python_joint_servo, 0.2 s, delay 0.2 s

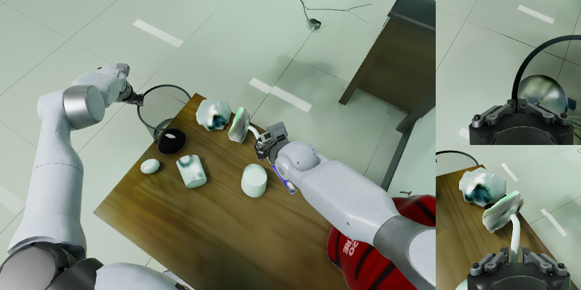R joints -139 -74 85 86 104 -24 5, 593 95 108, 42 44 -79, 83 -53 14, 19. L joints 157 46 -41 -35 -158 30 14, 568 643 -73, 33 8 -94, 41 -91 7, 4. Camera 132 -36 980, 38 25 -89, 55 -83 0
right.servo_j([-2.433, -1.291, 1.483, 1.499, 1.818, -0.411, 0.096])
right.gripper.move(0.019)
left.servo_j([2.743, 0.811, -0.707, -0.608, -2.755, 0.525, 0.250])
left.gripper.move(0.004)

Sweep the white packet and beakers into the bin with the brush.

right.servo_j([-2.443, -1.301, 1.466, 1.433, 1.769, -0.400, 0.011])
right.gripper.move(0.000)
left.gripper.move(0.000)
